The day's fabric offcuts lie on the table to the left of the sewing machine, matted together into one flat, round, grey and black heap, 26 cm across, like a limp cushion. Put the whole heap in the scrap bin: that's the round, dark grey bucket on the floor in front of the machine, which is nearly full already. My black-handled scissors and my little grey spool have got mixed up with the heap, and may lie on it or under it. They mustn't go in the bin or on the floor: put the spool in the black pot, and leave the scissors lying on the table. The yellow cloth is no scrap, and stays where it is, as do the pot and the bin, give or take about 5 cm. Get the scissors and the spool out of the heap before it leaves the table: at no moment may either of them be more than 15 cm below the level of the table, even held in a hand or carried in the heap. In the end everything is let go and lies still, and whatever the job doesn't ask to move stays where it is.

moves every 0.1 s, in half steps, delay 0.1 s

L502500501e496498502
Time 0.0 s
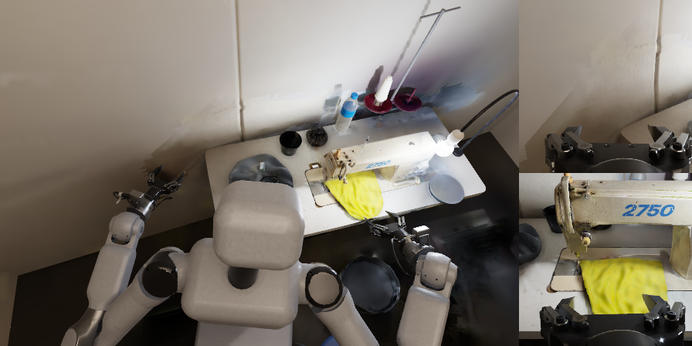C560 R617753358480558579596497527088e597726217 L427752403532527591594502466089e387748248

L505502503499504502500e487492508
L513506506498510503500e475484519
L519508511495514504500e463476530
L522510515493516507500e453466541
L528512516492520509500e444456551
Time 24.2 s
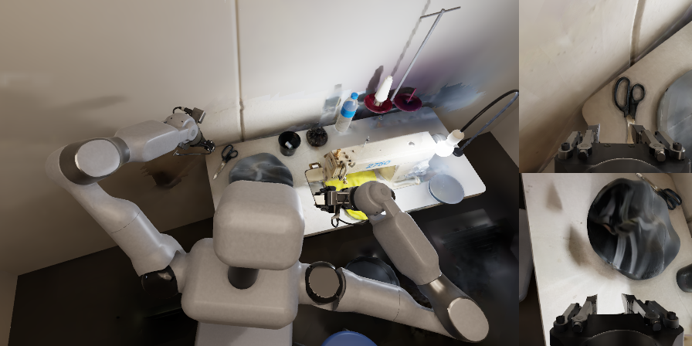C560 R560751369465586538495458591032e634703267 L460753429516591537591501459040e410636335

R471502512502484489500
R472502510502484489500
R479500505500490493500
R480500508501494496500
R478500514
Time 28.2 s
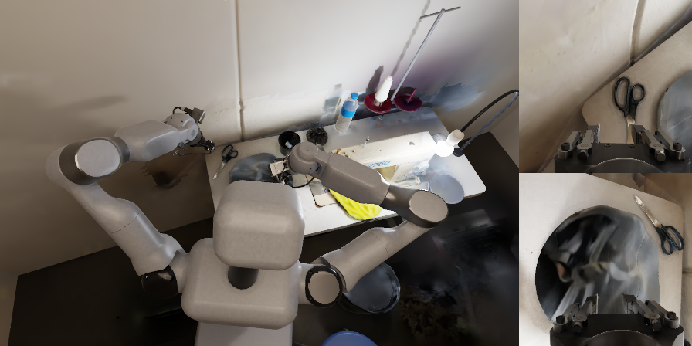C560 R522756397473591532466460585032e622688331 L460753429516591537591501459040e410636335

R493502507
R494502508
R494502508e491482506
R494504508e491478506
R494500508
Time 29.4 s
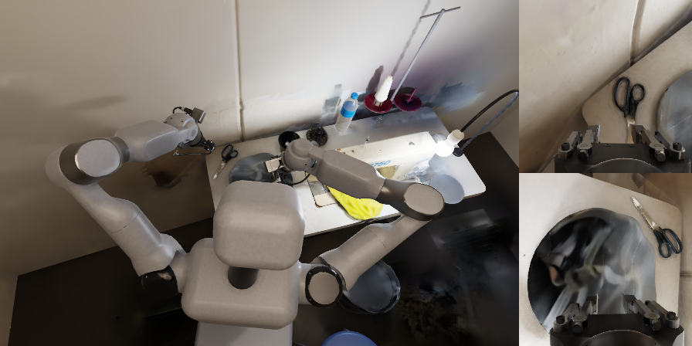C560 R519757400474591532465460585032e619684335 L460753429516591537591501459040e410636335

R495530511
R495530511
R495528511e489492512
R494528508e488488511
R496526509
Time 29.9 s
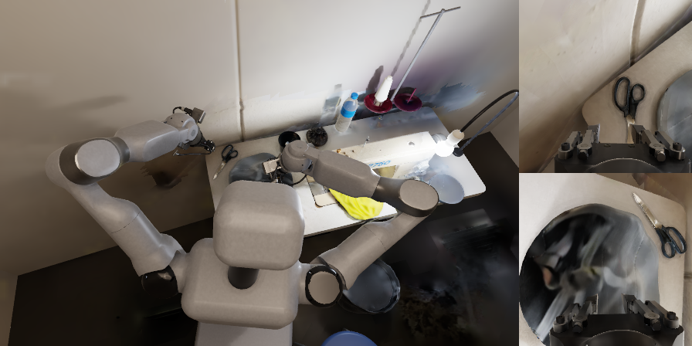C560 R517764403474591532466460585032e617685338 L460753429516591537591501459040e410636335

R493526510
R493530510
R494528508
R494528508e487492513
R493528507e486488514
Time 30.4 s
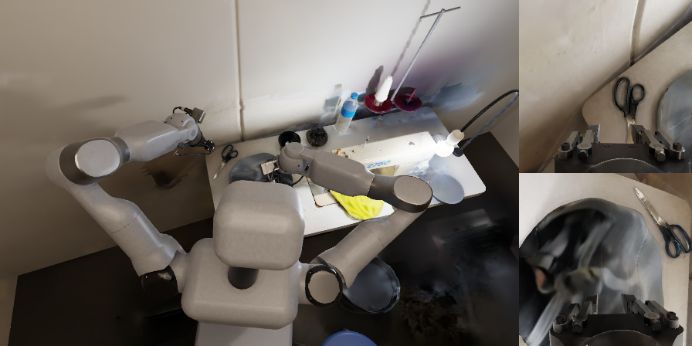C560 R516770405474591532466460585032e615686341 L460753429516591537591501459040e410636335

R497522508
R497518505
R497518505
R499514502498498499469
R500510500498498499469e495492504
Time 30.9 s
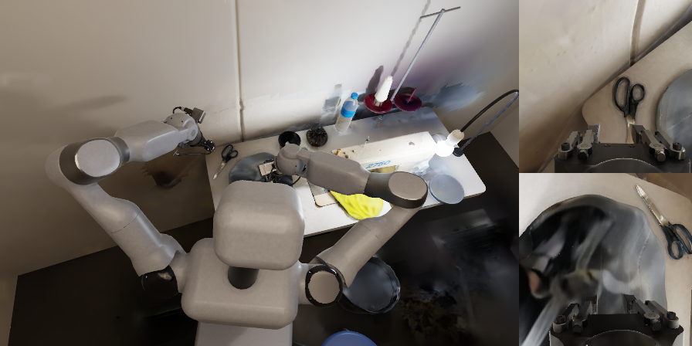C560 R514774407473591532466460585032e613685343 L460753429516591537591501459040e410636335

R501508498498500499480
R503502499500500500489
R503502499500500500489
R503502499500500500489
R501490498
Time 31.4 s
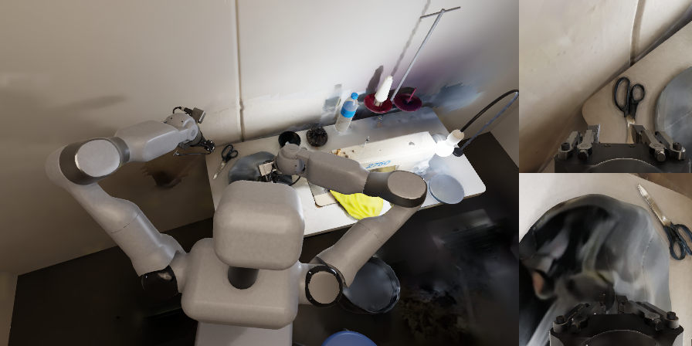C560 R514775407473591531465461585012e612684343 L460753429516591537591501459040e410636335

R501478498
R500470500
R499466502e496468492
R499464502e494464491
R499464502
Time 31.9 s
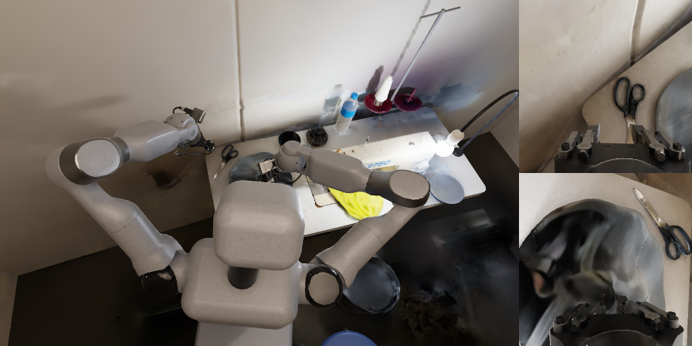C560 R515770406474591531465461585012e612680342 L460753429516591537591501459040e410636335

R499470502
R497470501
R497464501e494470491
R498460503e493464488
R499464504
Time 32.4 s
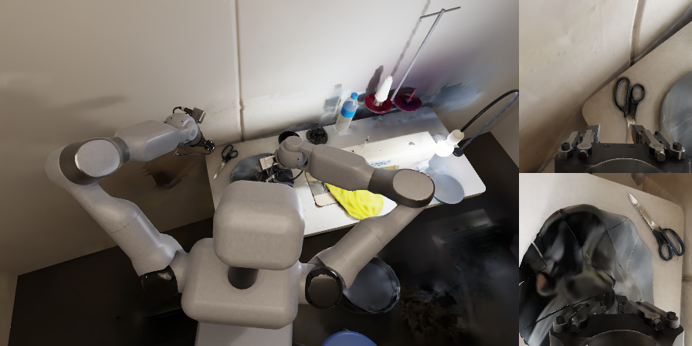C560 R515763406474591531465461585012e612675340 L460753429516591537591501459040e410636335

R501466503
R500464500
R498466503e493470488
R499466502e493466486
R502466501
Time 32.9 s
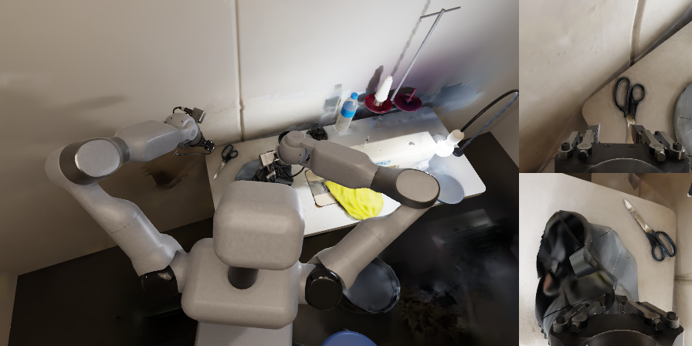C560 R515757405474592530465462585012e611670337 L460753429516591537591501459040e410636335

R501464498
R501464498
R500460500
R500460500e493468481
R498464499e492464480
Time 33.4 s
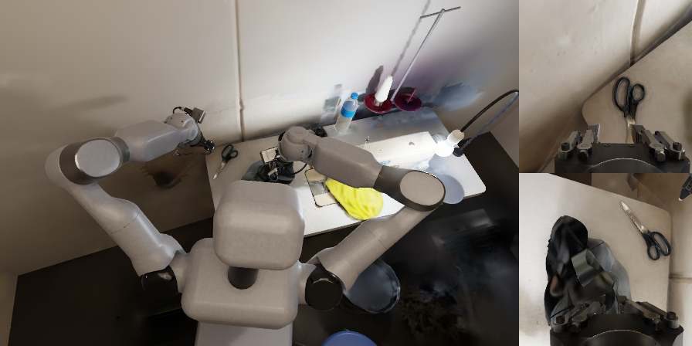C560 R516749404474592530465462585012e611665334 L460753429516591537591501459040e410636335

R502468501
R502468497
R503466495
R502462497
R501460496e494472477
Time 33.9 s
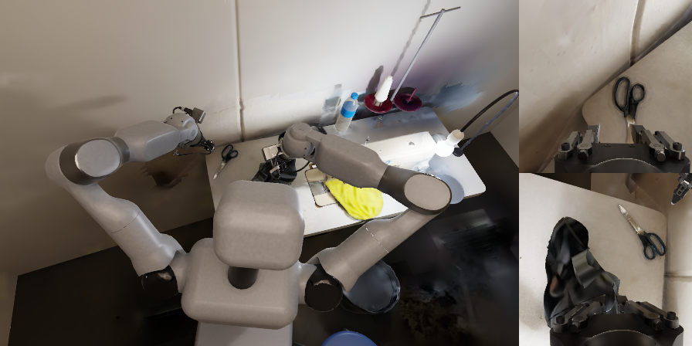C560 R517743402474592530465462586012e611660330 L460753429516591537591501459040e410636335

R501460496e492468476
R503466499
R502482501
R498490503
R498492503
